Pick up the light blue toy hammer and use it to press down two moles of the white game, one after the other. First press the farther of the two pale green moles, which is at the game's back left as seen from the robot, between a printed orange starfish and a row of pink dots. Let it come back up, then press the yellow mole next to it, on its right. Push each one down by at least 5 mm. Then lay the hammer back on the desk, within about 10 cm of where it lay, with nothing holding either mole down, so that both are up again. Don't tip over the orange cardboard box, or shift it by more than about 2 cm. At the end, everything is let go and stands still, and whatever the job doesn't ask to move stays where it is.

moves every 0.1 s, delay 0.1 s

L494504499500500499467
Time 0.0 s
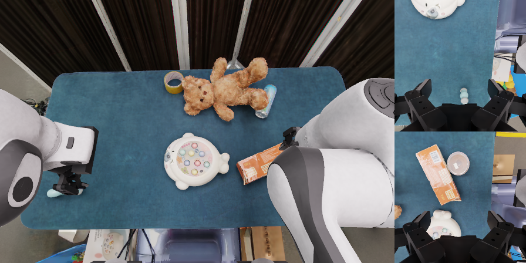C568 R553639282500600498500498400085e550555165 L425639283498600498501498400085e427555165

L488507498500500499467
L477514498500499498471
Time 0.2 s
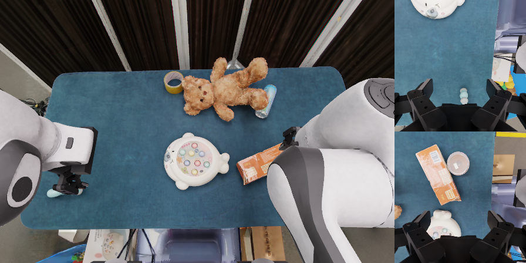C568 R553639282500600498500498400085e550555165 L424640282499600498501498400076e427555165

L471517497501499497481
L469519497501499497491
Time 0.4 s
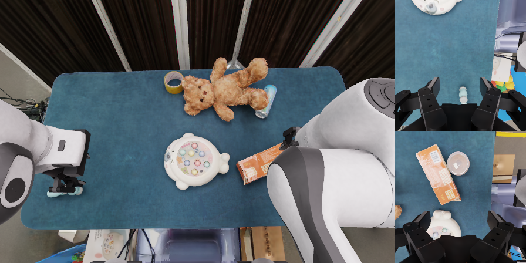C568 R553639282500600498500498400085e550555165 L419643282501600498502498400057e427555165

L469519497501499497500
L471518497500499497500
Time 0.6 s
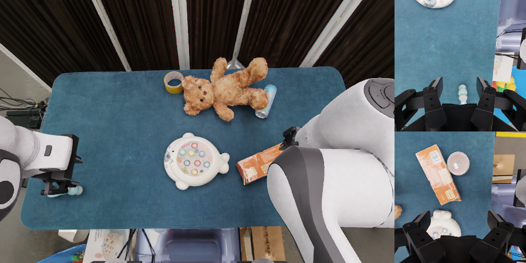C568 R553639282500600498500498400085e550555165 L412647281503600499503499400052e426555166

L469518497500499497500
L469518497500499497500
